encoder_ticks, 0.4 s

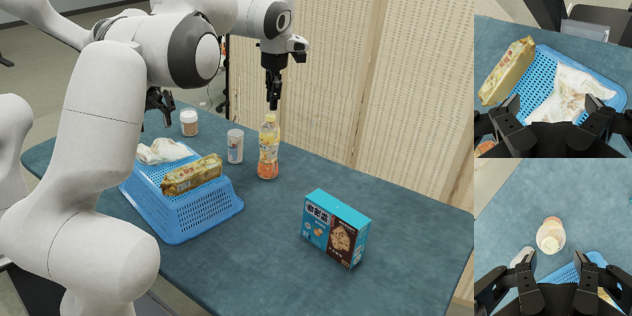R joints 23 33 -8 -73 5 106 10, 690 -40 272, 0 1 -100, -65 -76 0, 50. L joints 102 33 -105 -140 2 118 100, 398 153 222, -26 -47 -85, -48 82 -31, 85. Camera -112 -692 754, 59 59 -55, 70 -71 0
2305,2428,1956,1213,2106,3259,2157,50,3213,2425,859,451,2073,3396,3184,85

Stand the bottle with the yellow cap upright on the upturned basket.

2304,2439,1954,1235,2104,3249,2163,50,3210,2430,869,454,2057,3390,3179,85
